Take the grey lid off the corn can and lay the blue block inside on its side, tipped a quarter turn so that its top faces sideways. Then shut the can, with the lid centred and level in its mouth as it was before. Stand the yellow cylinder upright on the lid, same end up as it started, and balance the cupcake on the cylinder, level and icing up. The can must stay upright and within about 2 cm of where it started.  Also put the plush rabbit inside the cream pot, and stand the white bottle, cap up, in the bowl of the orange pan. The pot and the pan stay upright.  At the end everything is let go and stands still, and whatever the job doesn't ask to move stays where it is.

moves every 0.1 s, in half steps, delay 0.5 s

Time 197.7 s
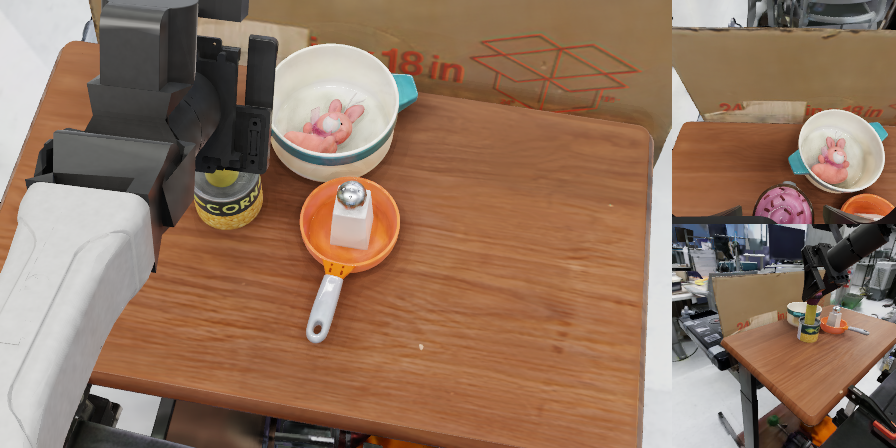C562 R473667359512562577599500485071

R497378466517500499500
R494396442500500500500
R487416421485500502500
R486444411472498504500
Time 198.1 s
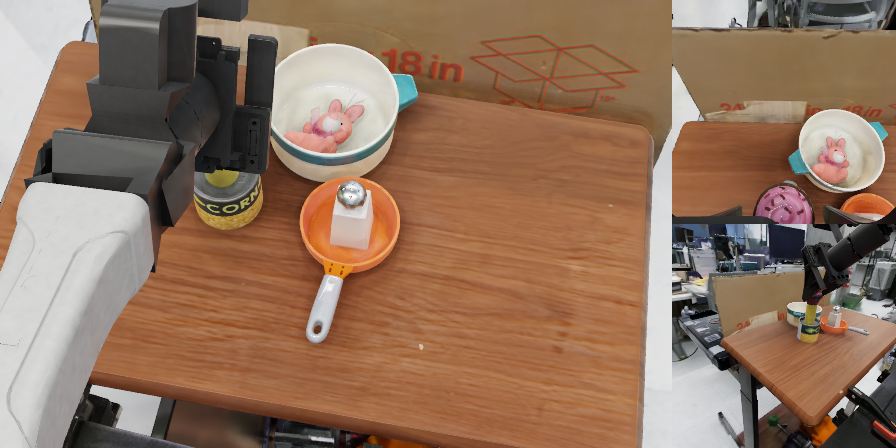C562 R472665359512561578599500485071

R485470400461498505500
R489490409463500504500
R490502420468500503500
R494504442477500502500
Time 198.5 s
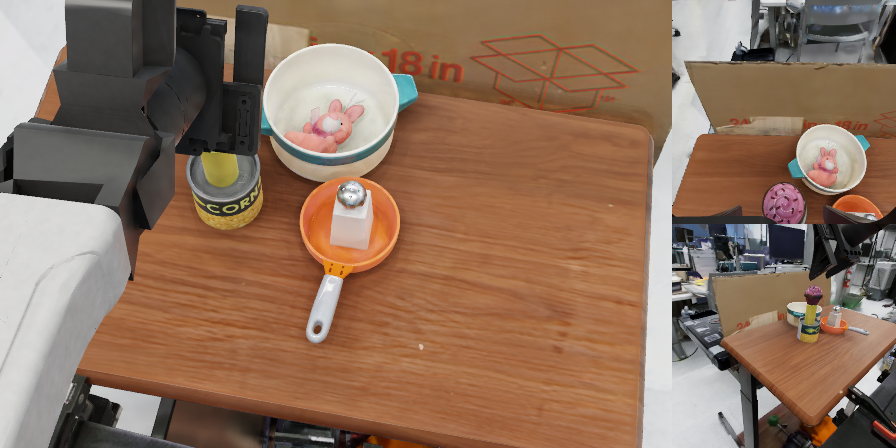C562 R472650354512558580599500485071

R499496460487500501500
R500486479
R501484488
R500482492
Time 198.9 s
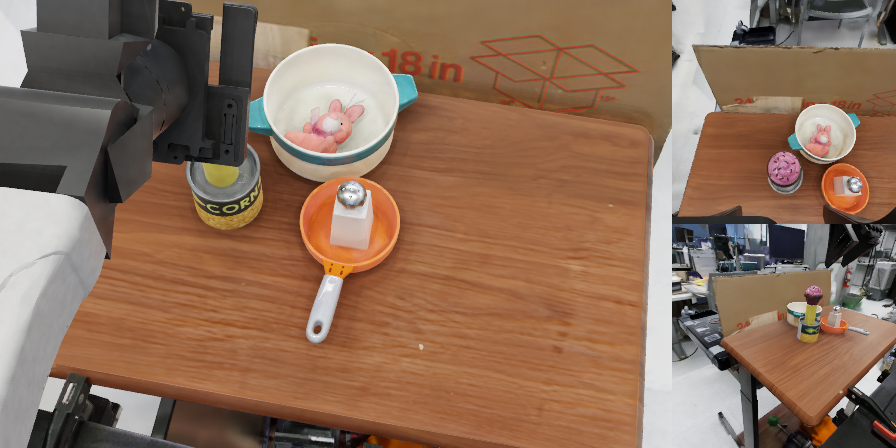C562 R470646344510570570599500486071

R500480494
R499480496
R501482498
R501486498
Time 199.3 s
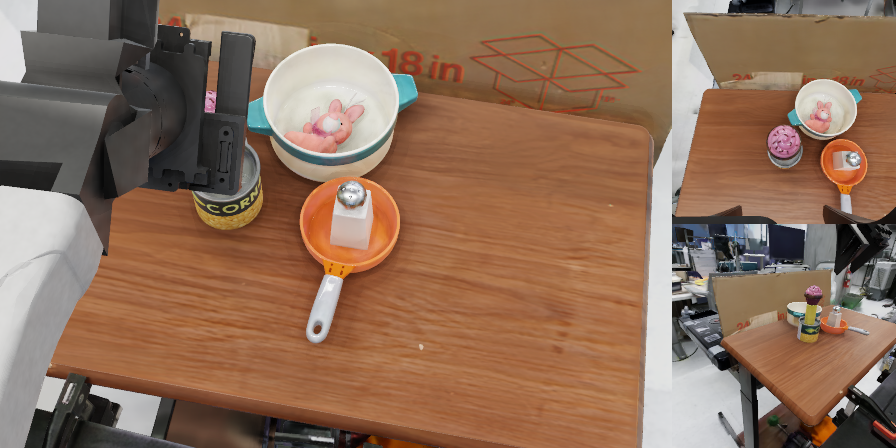C562 R469648340509575565599500486071

R502494501
hold
R501504502
R499504502
